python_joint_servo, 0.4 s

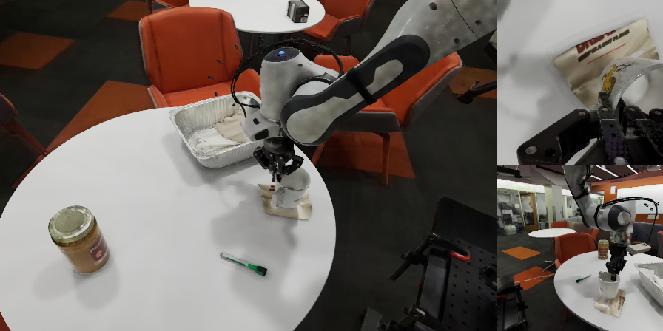R joints -22 40 17 -105 -19 136 -92, 601 -75 108, -13 -2 -99, -98 -13 13, 9. Camera 424 477 729, 30 -63 -72, -86 -51 8
arm.servo_j([-0.393, 0.706, 0.290, -1.835, -0.333, 2.372, -1.611])
arm.gripper.move(0.009)

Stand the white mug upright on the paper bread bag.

arm.servo_j([-0.412, 0.727, 0.300, -1.810, -0.373, 2.369, -1.740])
arm.gripper.move(0.000)
